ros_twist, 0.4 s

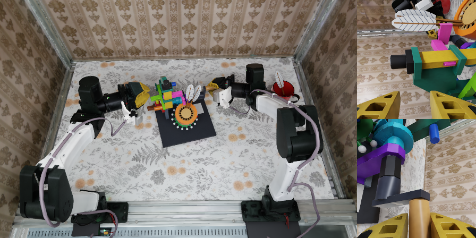R 445 -112 160, 37 87 -32, 48 11 87, 18. L 339 123 278, 41 -90 -15, -6 14 -99, 26. Camera -161 0 965, 50 2 -87, 0 -100 -2

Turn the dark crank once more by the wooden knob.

right_twist: {linear: {x: 0.026, y: 0.004, z: -0.007}, angular: {x: 0.00, y: 0.00, z: 0.00}}
right_gripper: {position: 0.015}
left_twist: {linear: {x: 0.000, y: 0.000, z: 0.000}, angular: {x: 0.00, y: 0.00, z: 0.00}}
left_gripper: {position: 0.026}
